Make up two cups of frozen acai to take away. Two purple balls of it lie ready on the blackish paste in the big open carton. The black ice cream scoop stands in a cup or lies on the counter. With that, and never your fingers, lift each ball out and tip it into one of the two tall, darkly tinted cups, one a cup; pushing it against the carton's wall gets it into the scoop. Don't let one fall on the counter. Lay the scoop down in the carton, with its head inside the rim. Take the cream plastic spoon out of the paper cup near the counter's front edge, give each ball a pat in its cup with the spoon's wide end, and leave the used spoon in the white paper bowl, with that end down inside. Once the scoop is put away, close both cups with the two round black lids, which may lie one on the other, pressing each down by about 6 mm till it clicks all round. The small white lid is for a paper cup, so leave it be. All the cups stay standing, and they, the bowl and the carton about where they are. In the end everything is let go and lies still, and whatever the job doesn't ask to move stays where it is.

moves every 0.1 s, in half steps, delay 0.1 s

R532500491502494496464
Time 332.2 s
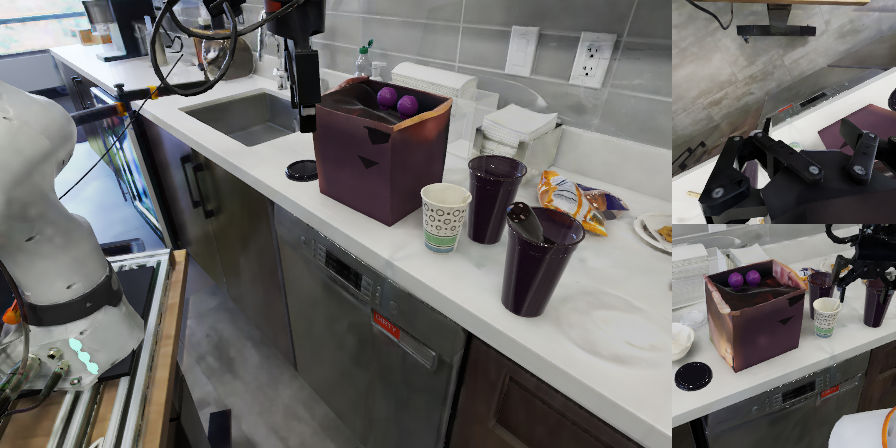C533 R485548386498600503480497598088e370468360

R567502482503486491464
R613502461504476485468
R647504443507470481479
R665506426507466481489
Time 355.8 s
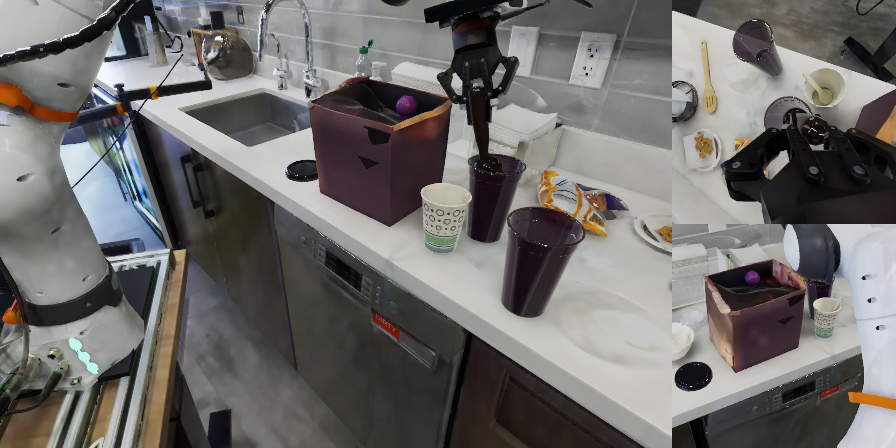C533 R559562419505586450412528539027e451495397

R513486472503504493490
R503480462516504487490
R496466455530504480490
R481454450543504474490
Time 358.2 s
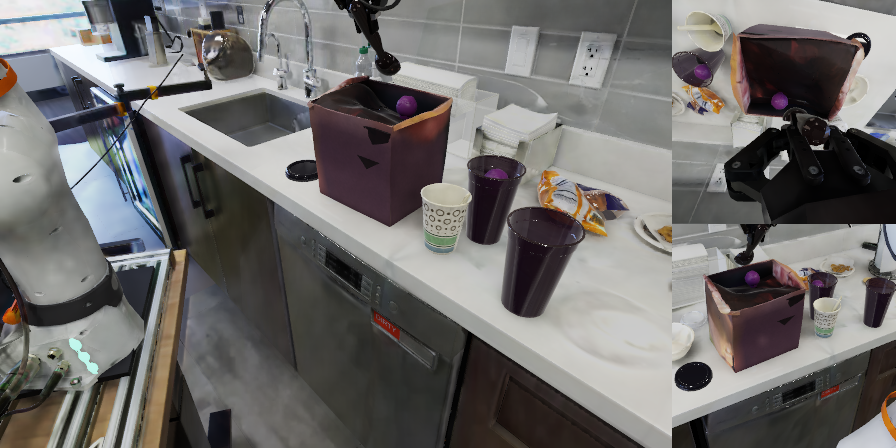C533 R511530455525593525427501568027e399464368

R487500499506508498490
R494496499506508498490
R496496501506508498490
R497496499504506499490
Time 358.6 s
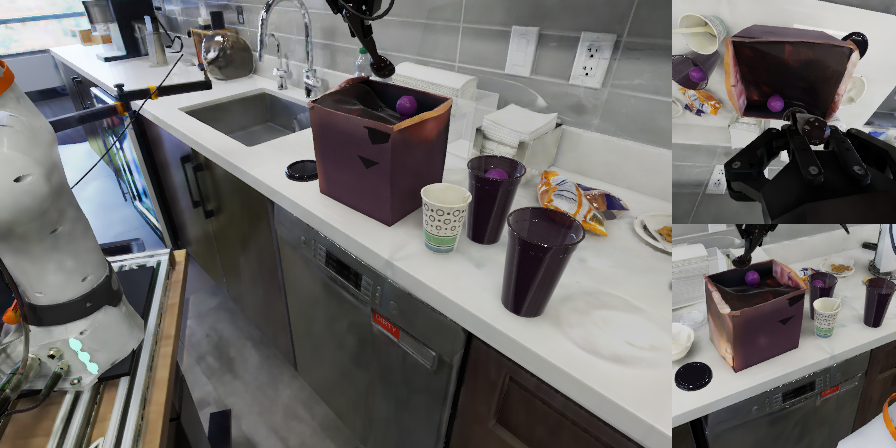C533 R510530455526593526428500569027e397464367

R496498498503506498490
hold
hold
hold
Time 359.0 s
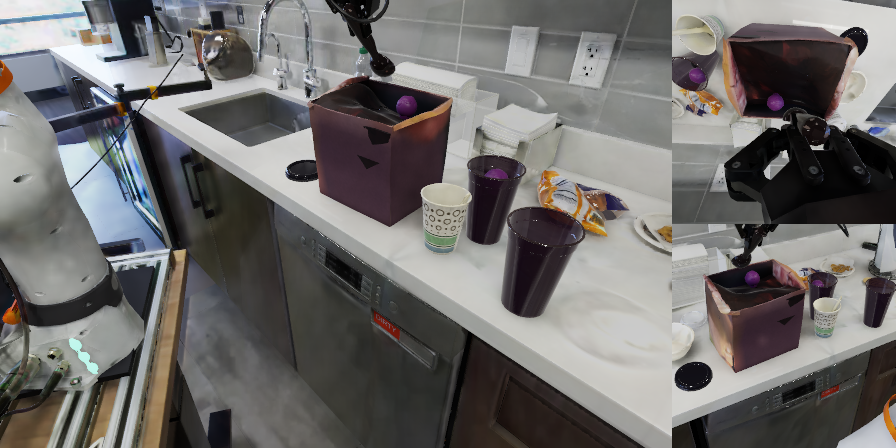C533 R509530455527592527429500571027e396464367

hold
hold
hold
hold
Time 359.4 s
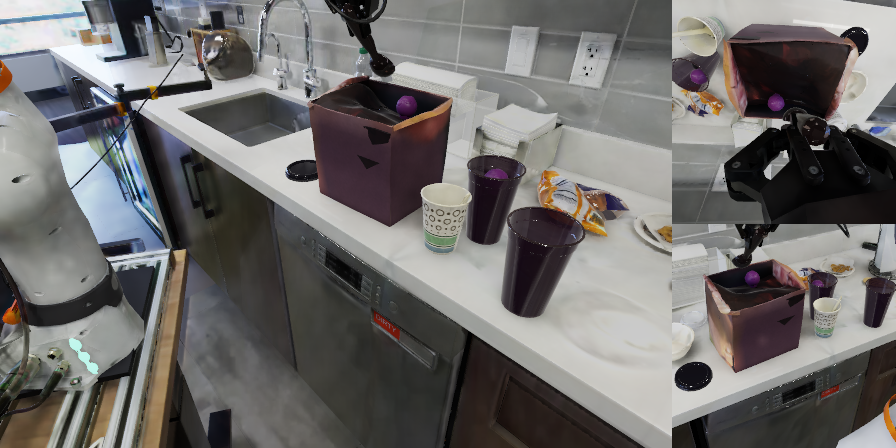C533 R509530454527592527430500571027e395464367

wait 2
R513506498491498511490
R524510493482498519490
R541518489471498532490
R560520489462498537490
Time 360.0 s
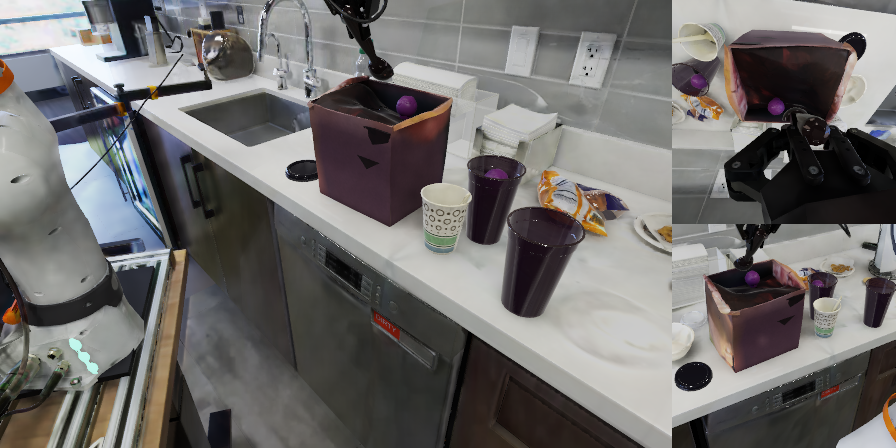C533 R509531453523594524430499571027e398464368

R573524490459498539490
R577528492458498538490
R570526497463500532490
R562520499468500528490
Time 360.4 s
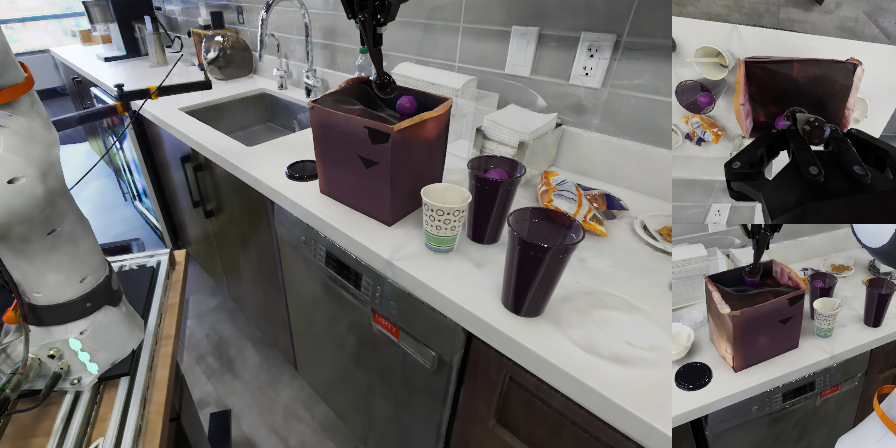C533 R515535451505600508429498570027e413467376

R546510501476500518490
R532500498483502511490
R521494496489502505490
R512490492489502502490
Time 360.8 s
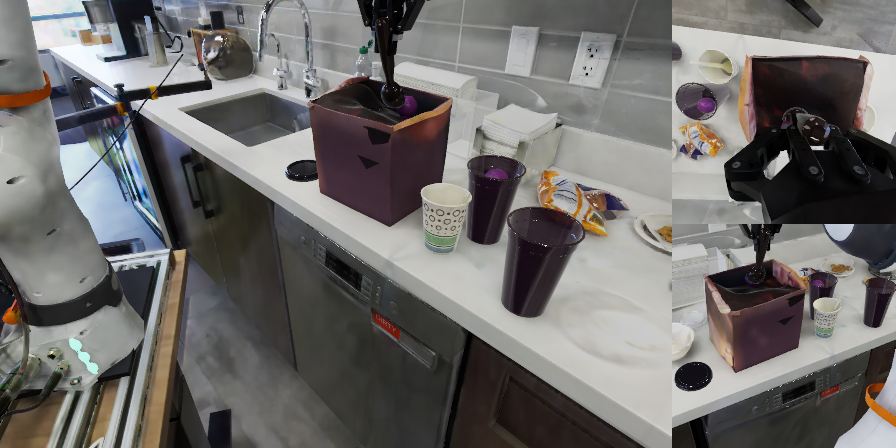C533 R521538452496600500429497570027e425472383

R508492490489502502490
R505494489489502502490
R506498494494500502490
hold
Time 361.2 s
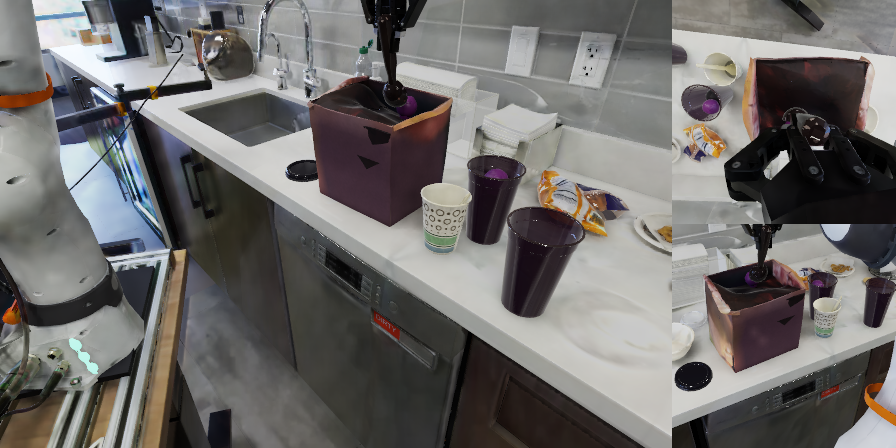C533 R521537450495600498429498571027e427472384

hold
hold
hold
hold
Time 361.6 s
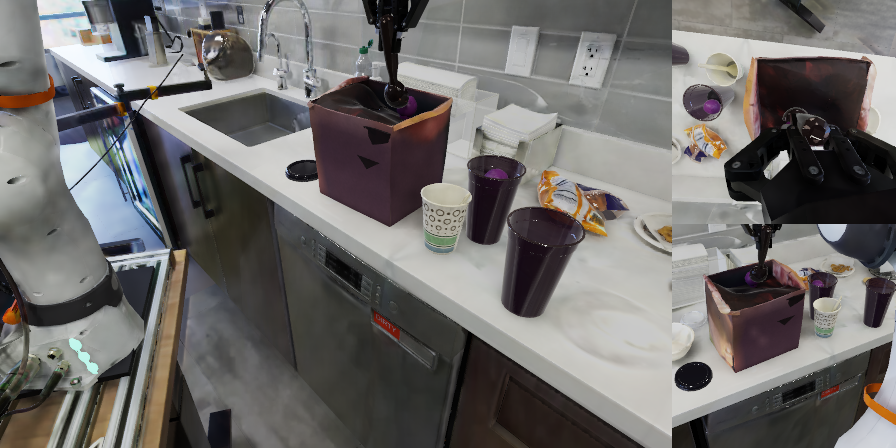C533 R522537451495600496429499571027e428473385

hold
hold
hold
hold
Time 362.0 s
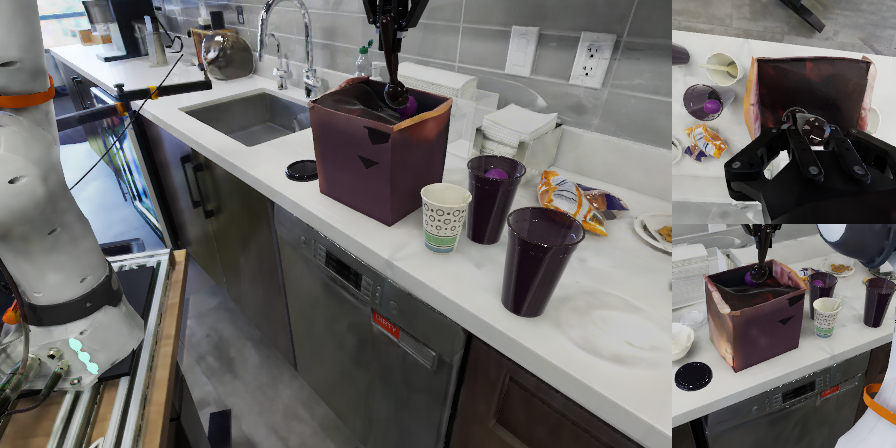C533 R522537451495600496429499571027e428473385

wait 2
R499510503
R502520506
R506530508
R508540509
R513542513
R517540515
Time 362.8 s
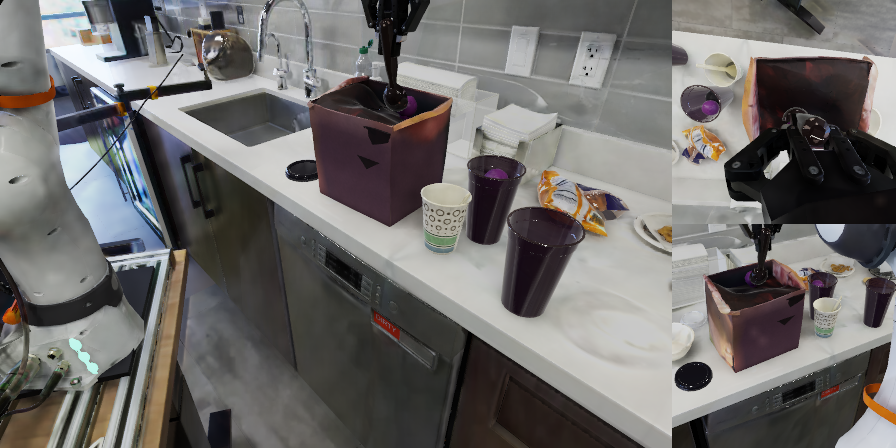C533 R522539451494600496429499570027e429474385

R519532518
R522524519
R524518522
R527512523
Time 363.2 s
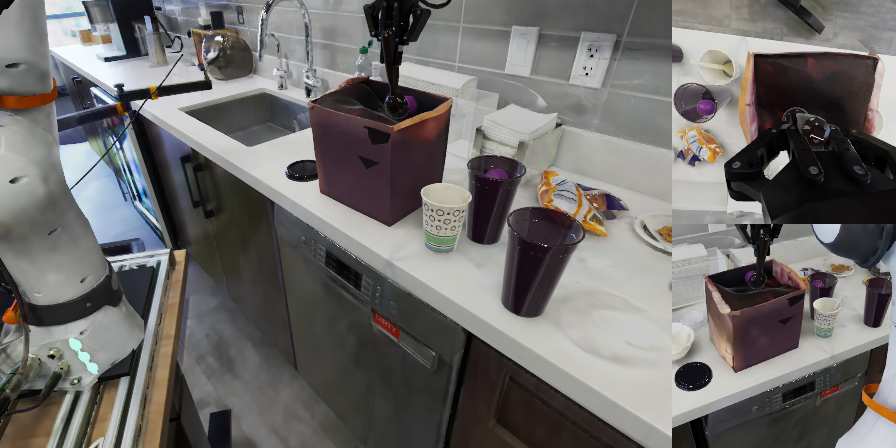C533 R523543452493600495429498570027e431475387

R529510526
R532510527503502493490
R526508521508502490490
R522506514512502485490
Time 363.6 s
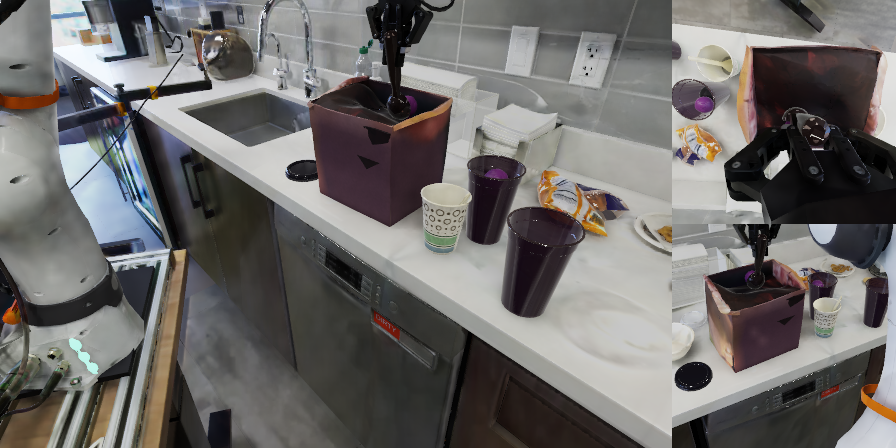C533 R524544454493600496429498570027e432476387

R514506507517502482490
R501506497520502479490
R484506487520500479490
R476502482523500480490
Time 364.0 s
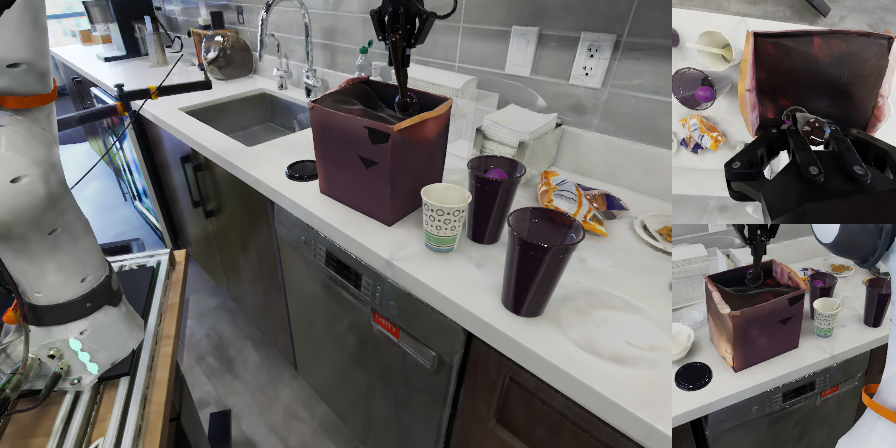C533 R527545456501600500429500571027e430474386

R474502479524500479490
R473504477526500478490
R473506477526498478490
R472506476526498478490
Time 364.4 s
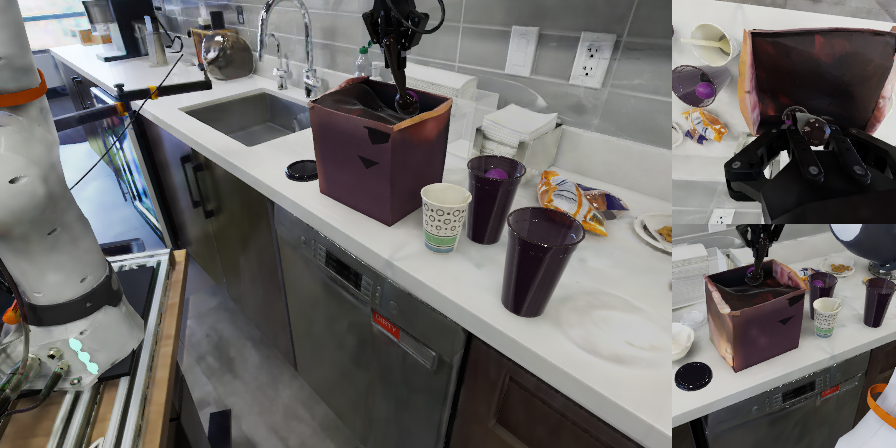C533 R526545454510599509430501571027e421469380

R472508476524498479490
R472508476524498479490
R471496474523496480490
R469482472523496480490
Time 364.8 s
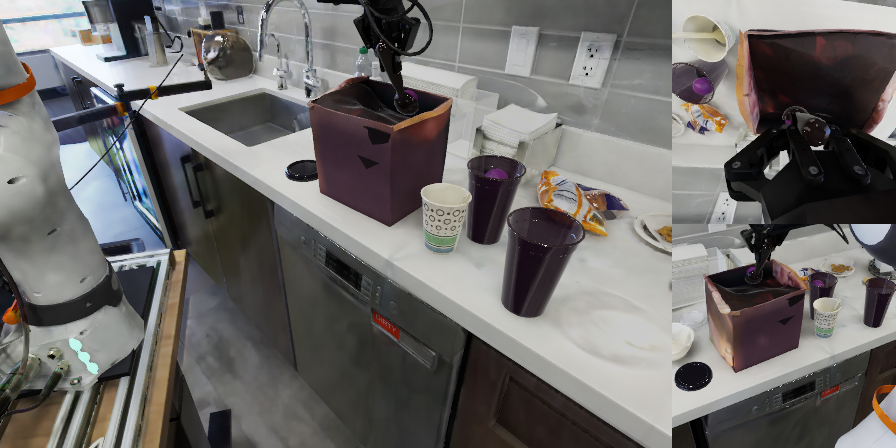C533 R523546452519596519430500571027e412466375

R464462476521498481490
R458446477518498481490
R443438494517498482490
R430436511514498486490
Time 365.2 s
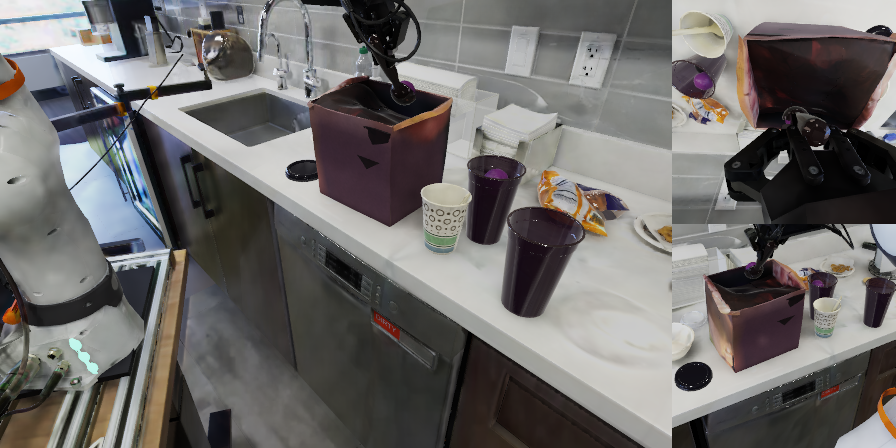C533 R519540450527592527430500571027e402464369

R428444522513498487490
R433454526512500489490
R455472518510502493490
R474488508508502494490
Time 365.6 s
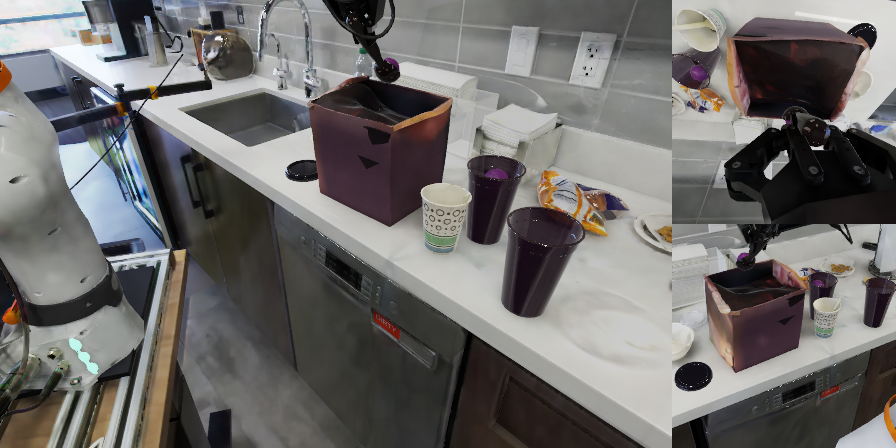C533 R510532453530590530428500570027e394464366

R489500502507502496490
R496504501505502497490
R498504501505502497490
R499500503505502497490
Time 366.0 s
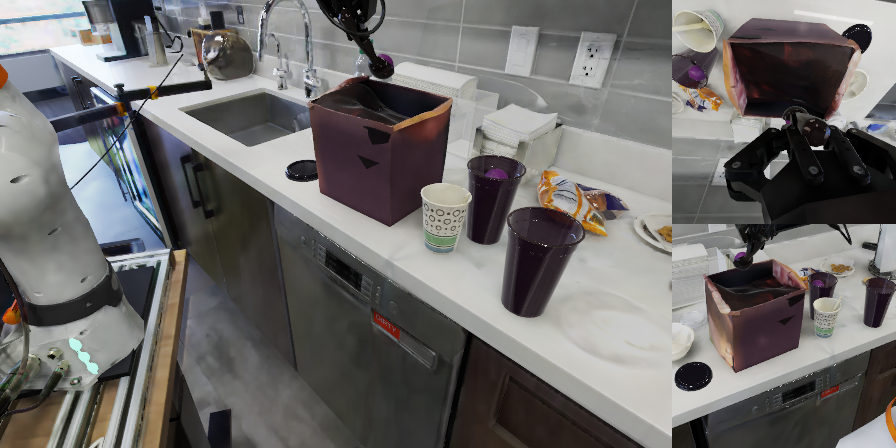C533 R508531453531590531429500570027e392464365

R498500501505502497490
hold
hold
hold
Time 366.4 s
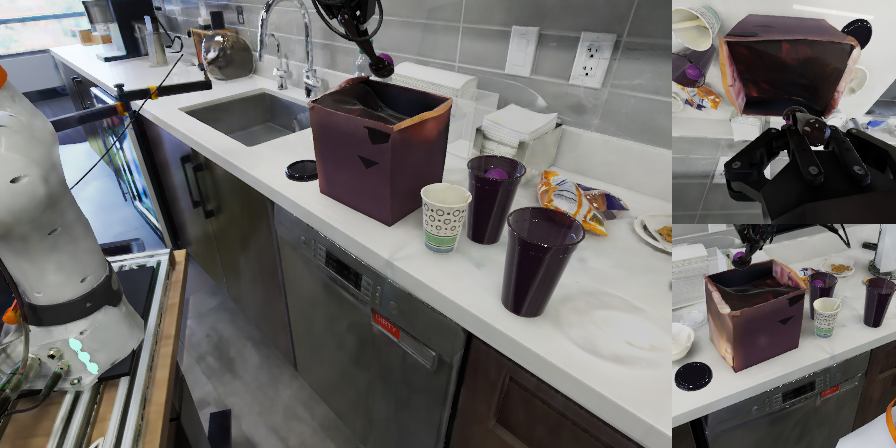C533 R508532454532589533429500571027e391464364

hold
hold
hold
hold
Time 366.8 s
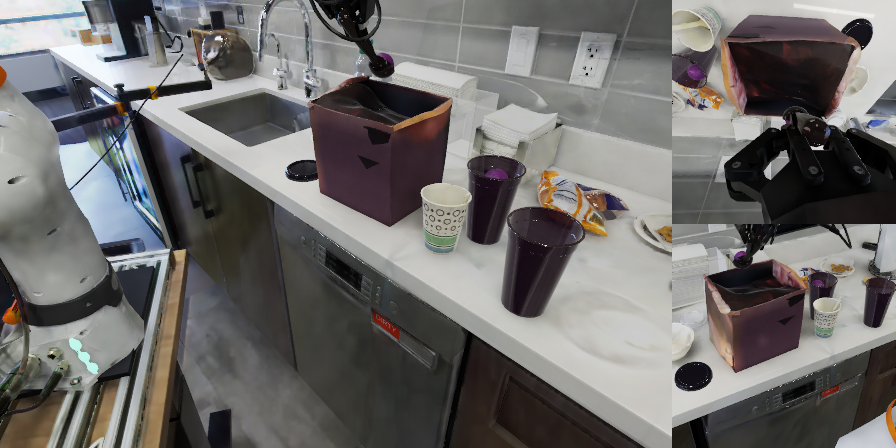C533 R508531453533589533429500571027e390464364

hold
R514486478
R528472452496498498490
R544460418495496496490
R553452395495494496490
R554458382493494497490
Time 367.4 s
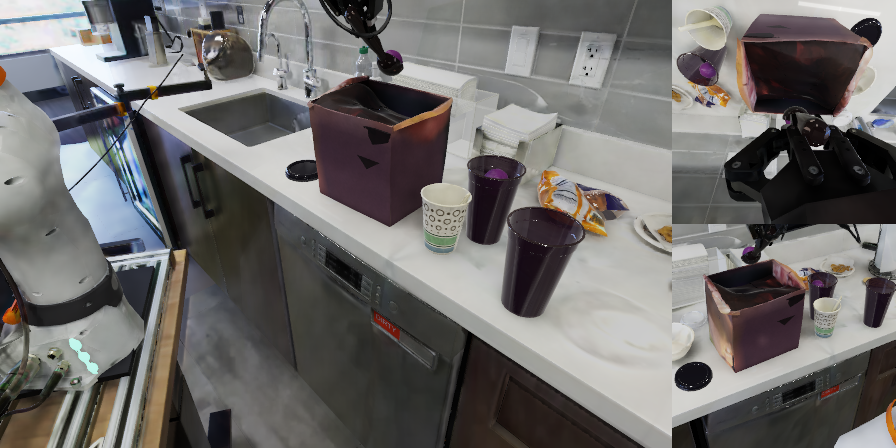C533 R514528444536588532429503571027e389464363

R552468379492494498490
R550484380492492498490
R548498381491492501490
R548512381491492501490
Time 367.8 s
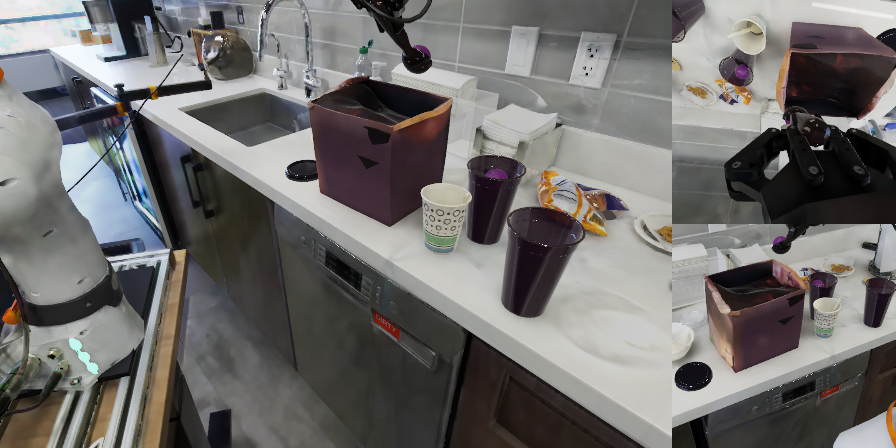C533 R523525425538587530429508570027e388464360

R548520381493492500490
R548528384493492500490
R548538384493492500490
R552544386492492498490
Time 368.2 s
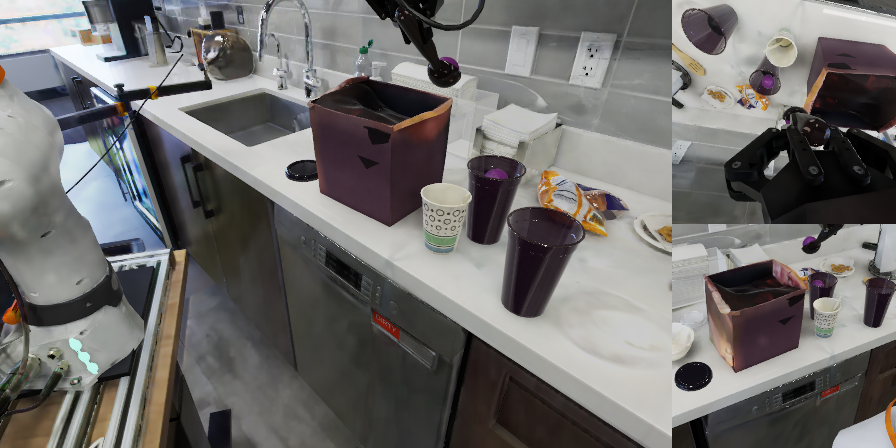C533 R530527406539588528427511568027e390464358

R554546387493494497490
R558548389492494496490
R561550390492494496490
R562552391492494496490
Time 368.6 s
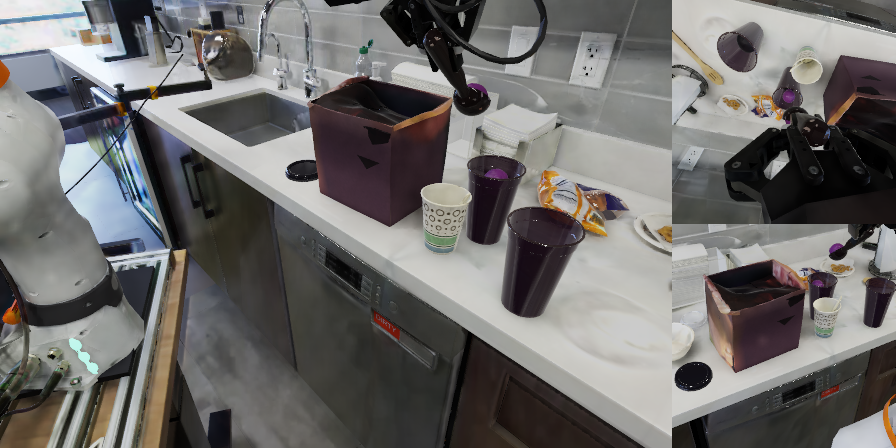C533 R536533390540588526426514566027e393464358

R562554391492494496490
R565556392492494496490
R568558392492494496490
R569558398492494496490
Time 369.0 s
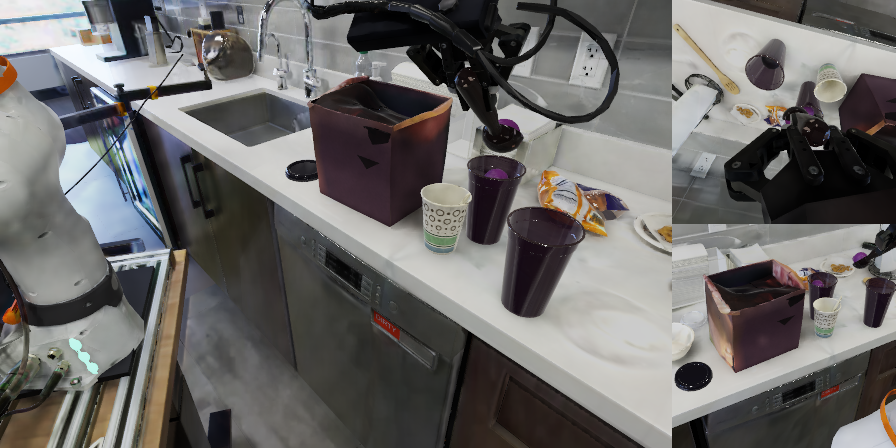C533 R543542370543587525426518565027e400464358

R571558405492494496490
R565550421492494496490
R558544435492494496490
R547526462493494497490
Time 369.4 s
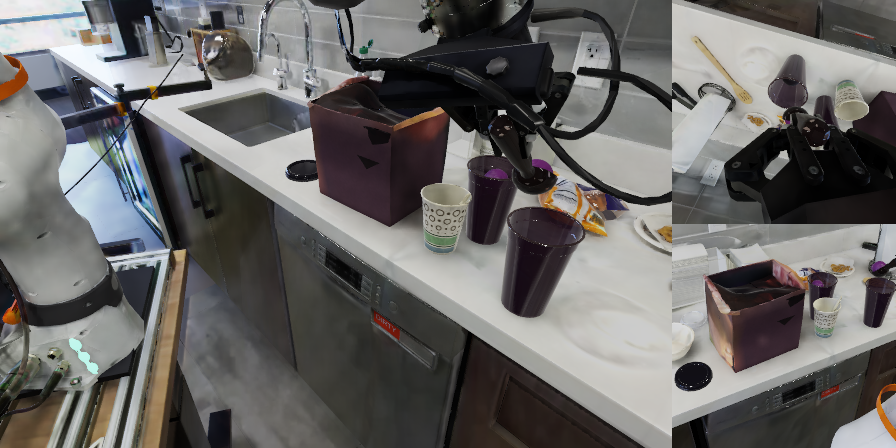C533 R550550356544586524426521563027e407465359

R534512482494496499490
R527500497496496501490
R522496500
R520496501
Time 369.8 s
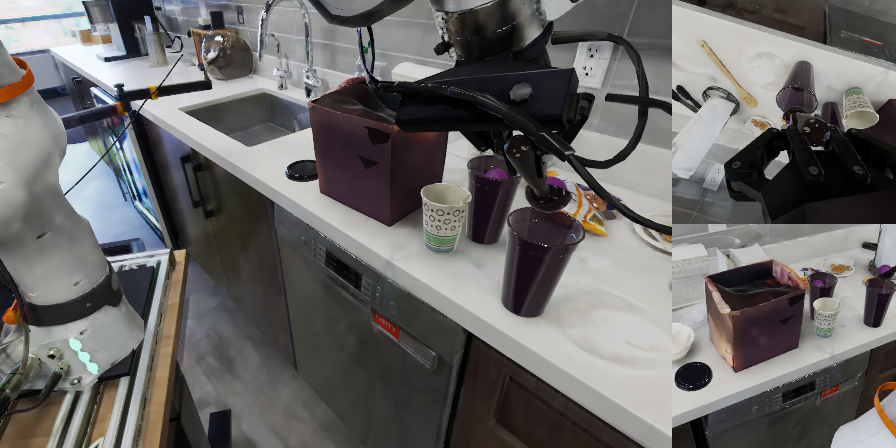C533 R552552354545587523425522563027e411465360

R517498501
R514500503
R509502503
R503502505
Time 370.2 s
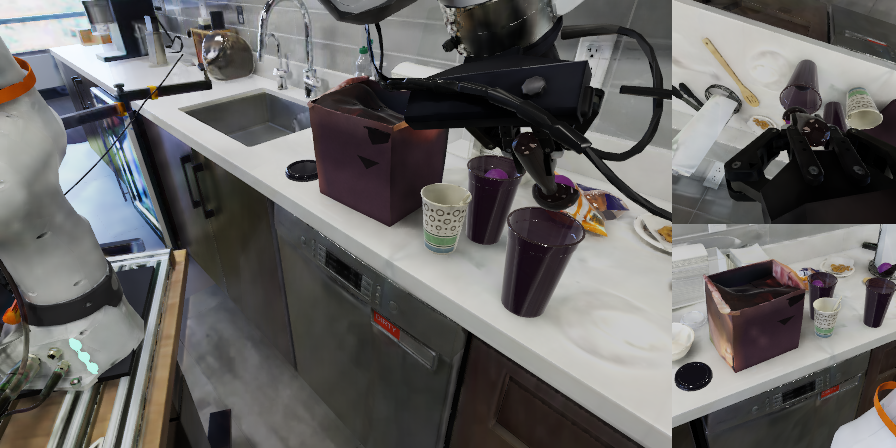C533 R554552354545587522425524562027e413466361

hold
R497498502
R496498501
R496498501
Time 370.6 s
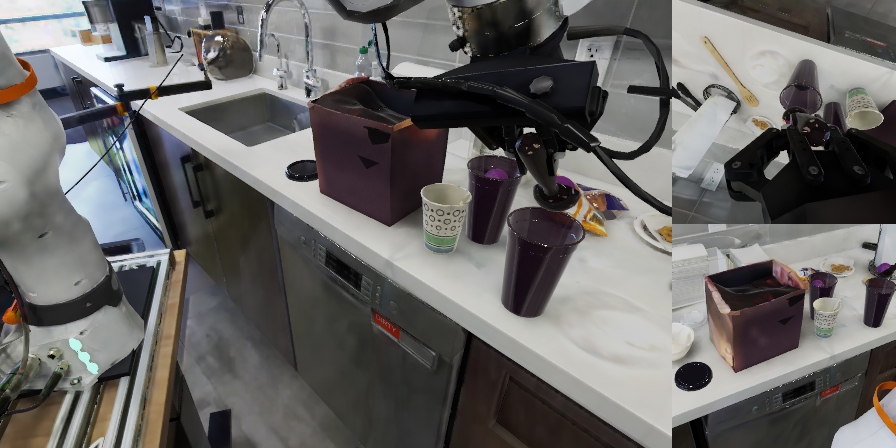C533 R555552354544587522424523561027e414466361

R496498501
R497498502
R497498502
R497498502
R497498502
R498516504494500502490
R499534506491500504490
R499554506486500507490
R501568504479502509490
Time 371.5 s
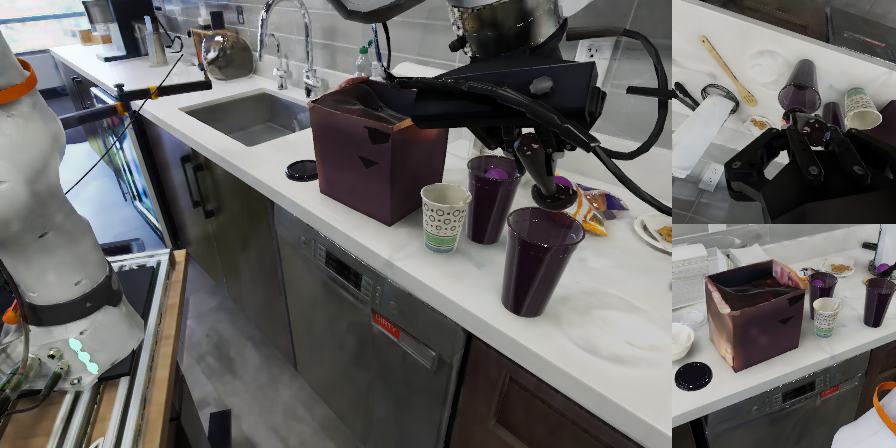C533 R554553355543588522423523560027e415466361

R504574502476504511490
R509572503475504509490
R513550508469504511490
R517528511463506513490
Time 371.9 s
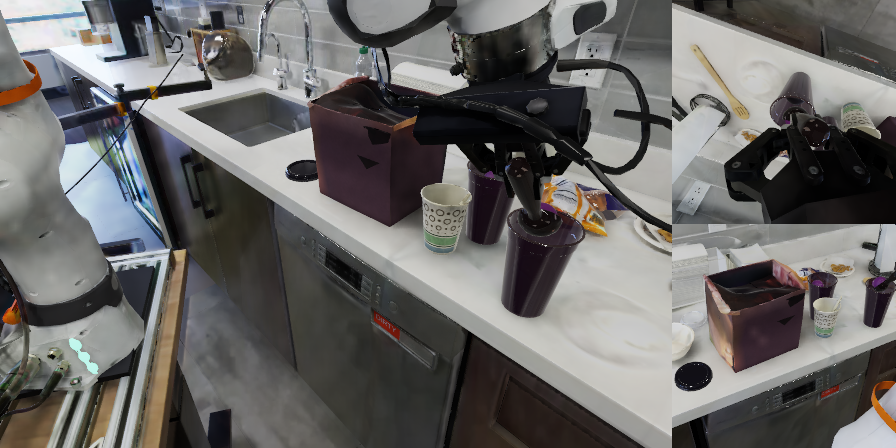C533 R553564357535593513420523556027e419467364

R526504517455506516490
R530488523453504519490
R532486527450504522490
R536486524448506523490
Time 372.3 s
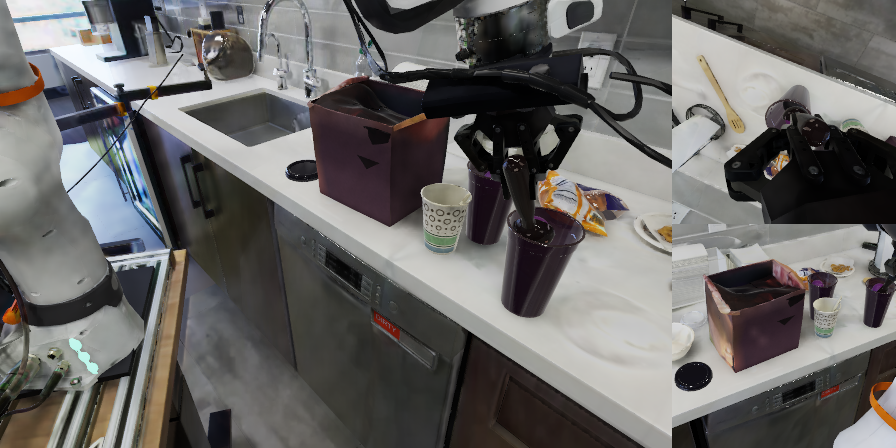C533 R554563360528596496418526551027e423468367

R540492524447506521490
R542496523445506522490
R542502523445506522490
R542504523447506521490
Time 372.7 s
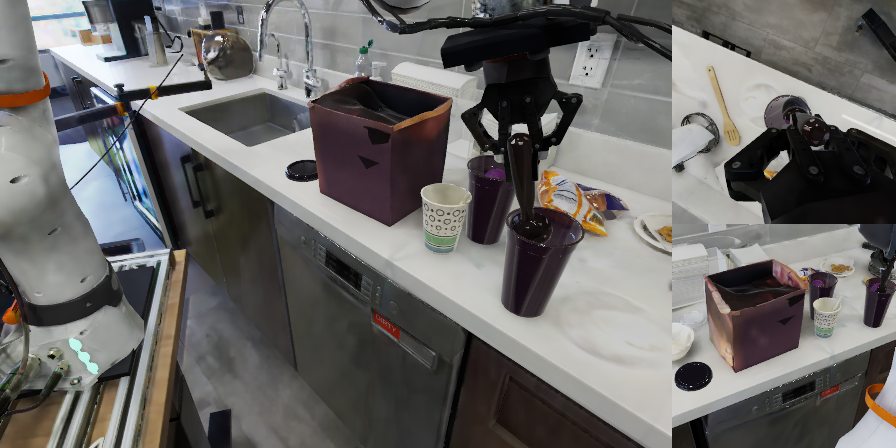C533 R556561366515595473414527544027e430472374

R541506518453506517490
R539506512458504513490
R533504502468504507490
R526502495479504502490
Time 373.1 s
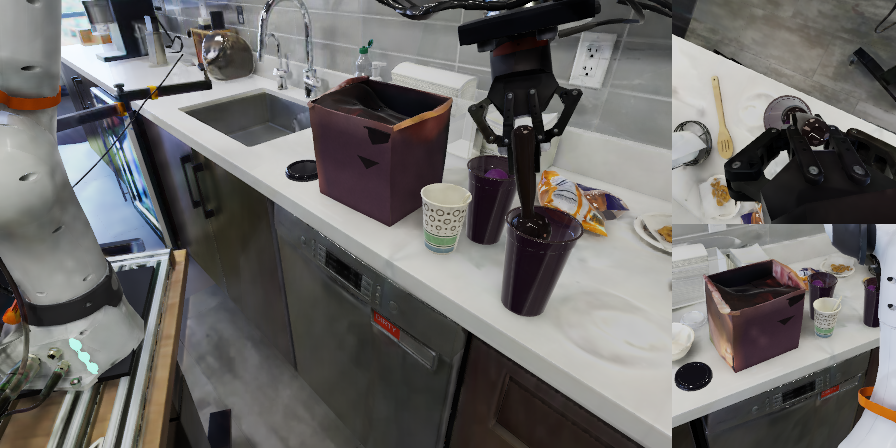C533 R559561371505588454411525539027e439479382

R521500491486504497490
R517498489489504495490
R510492479502504489490
R503486469518504483490
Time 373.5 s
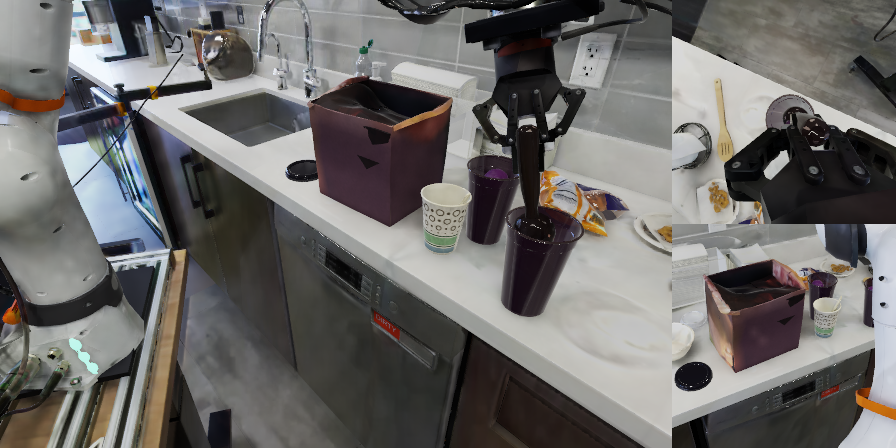C533 R560561371504587451411526538027e441480384

R496472462534504475490
R482460459548502471490
R468440466550500471490
R458428477552496473490
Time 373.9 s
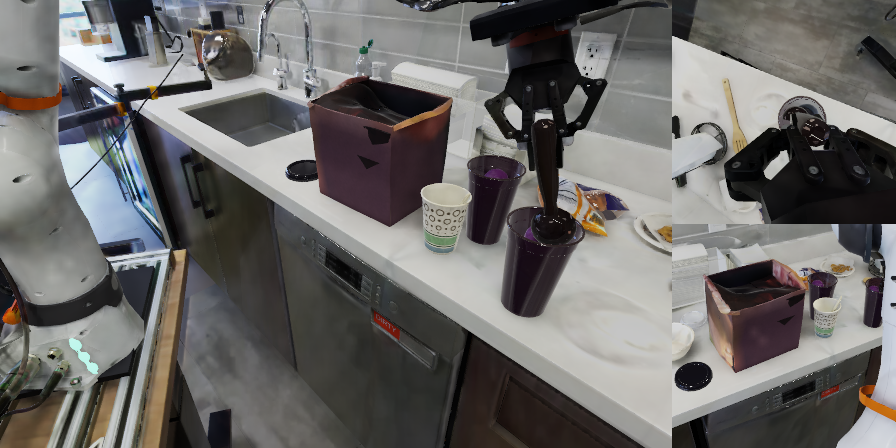C533 R562555363514593465416530546027e435475377

R449422510548494478490
R443426540545490482490
R436432577544488483490
R432438600545486484490
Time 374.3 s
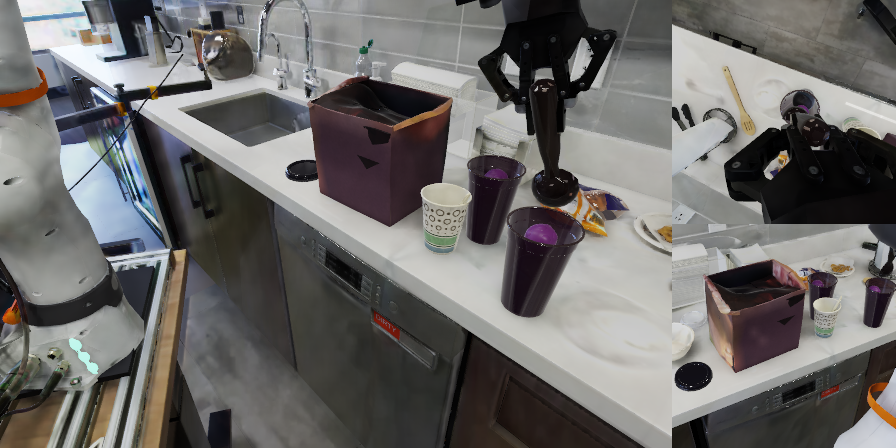C533 R557541365522597487418526551027e423469369

R428448615543486486490
R425456622543486486490
R423466623543486486490
R425472625545486484490
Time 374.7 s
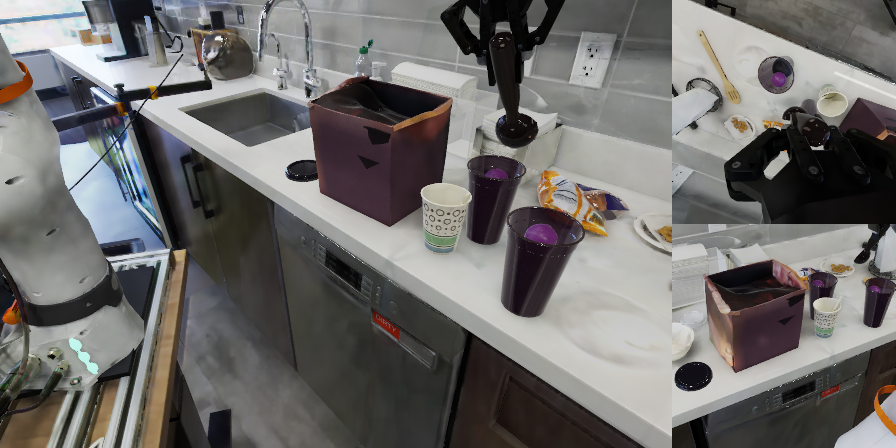C533 R548531383527596509416519551027e411465364

R425480625544488483490
R425484625542488484490
R421492627542488484490
R422496629542490484490
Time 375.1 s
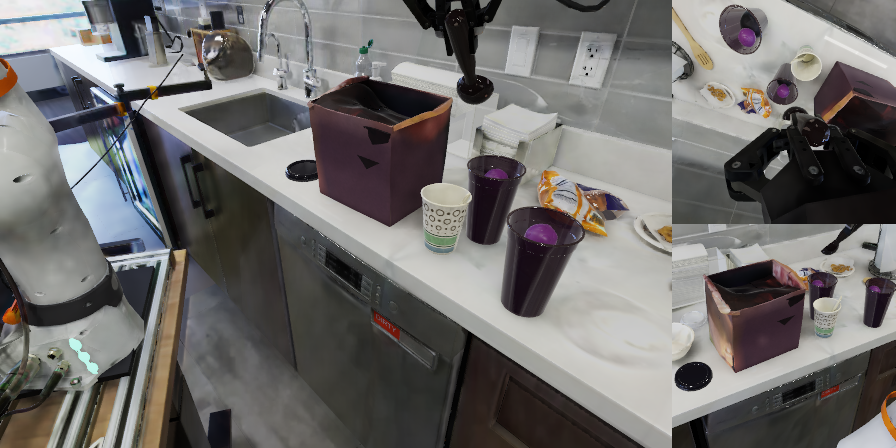C533 R540527400531591529414513550027e402464359

R422508629542490484490
R422518629542490484490
R421538627542490484490
R421556623540492485490
